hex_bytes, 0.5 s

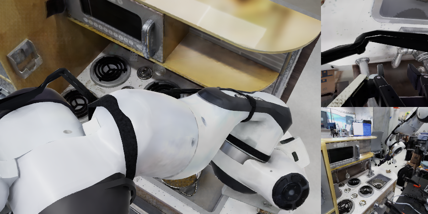R 226 879 462, 1 75 66, -93 -23 28, 38. Camera 990, 0 84 55, 100 0 0

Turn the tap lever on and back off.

6F8938A126C05E5A658F2
